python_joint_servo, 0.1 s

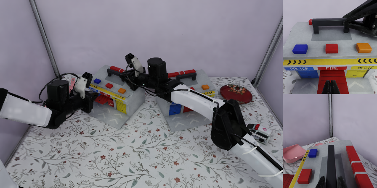R joints 41 167 157 2 -18 -2, 537 139 175, 51 85 -13, 86 -51 0, 14. L joints -13 98 41 37 16 8, 437 250 141, 82 -48 -32, -51 -86 -3, 0. Camera -173 39 657, 77 2 -64, 2 -100 -1
right.servo_j([0.709, 2.913, 2.735, 0.030, -0.320, -0.031])
right.gripper.move(0.014)
left.servo_j([-0.222, 1.706, 0.712, 0.642, 0.277, 0.133])
left.gripper.move(0.000)

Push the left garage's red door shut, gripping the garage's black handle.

right.gripper.move(0.000)
left.servo_j([-0.237, 1.754, 0.749, 0.589, 0.270, 0.110])
